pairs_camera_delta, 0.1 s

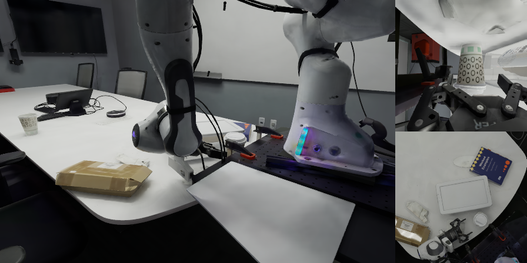R 83 73 827, 76 18 63, -57 -27 77, 88. Camera 431, 0 -94 -33

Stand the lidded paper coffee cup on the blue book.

position x=+37 y=+12 z=+35 rotation rx=-0.3 ry=-0.4 rz=+0.6
